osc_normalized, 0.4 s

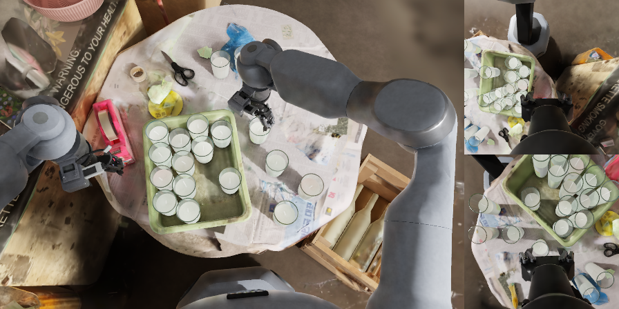R 574 -86 110, 0 0 -100, 67 74 0, 83. L 404 314 211, 0 0 -100, -25 97 0, 77. Camera 130 19 1038, 35 -3 -94, -10 -100 0

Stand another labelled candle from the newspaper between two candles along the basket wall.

[0.001, -0.118, -0.014, -0.001, 0.009, 0.147, -0.85, 0.000, 0.000, 0.000, 0.000, 0.000, 0.000, -0.71]
